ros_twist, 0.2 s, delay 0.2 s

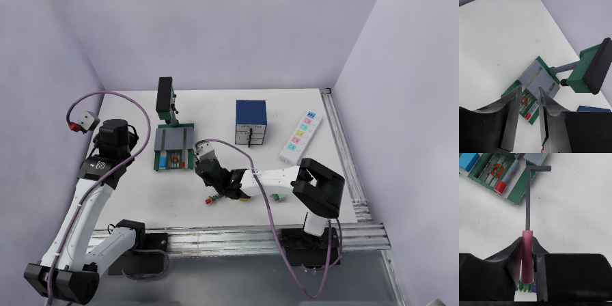R 244 66 100, 73 42 -54, 51 -86 3, 14. L 288 314 278, 81 39 -44, 58 -64 50, 25. Camera -184 -2 954, 51 -2 -86, -3 -100 1

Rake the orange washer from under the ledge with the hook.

right_twist: {linear: {x: -0.068, y: 0.102, z: -0.013}, angular: {x: 0.06, y: 0.00, z: 0.04}}
right_gripper: {position: 0.000}
left_twist: {linear: {x: 0.000, y: 0.000, z: 0.000}, angular: {x: 0.00, y: 0.00, z: 0.00}}
left_gripper: {position: 0.025}
